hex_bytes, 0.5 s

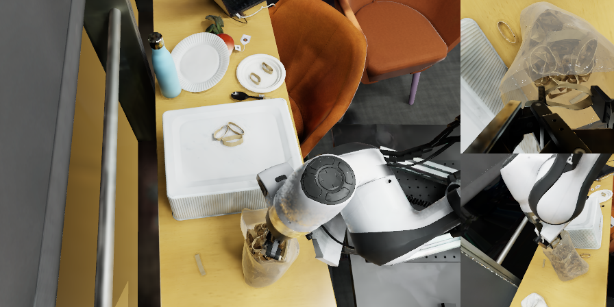R 92 776 198, -12 99 4, -32 0 -95, 52. Camera 1009, 0 89 45, 100 0 0

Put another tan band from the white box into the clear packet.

7EA7EE8CD800800800DDA
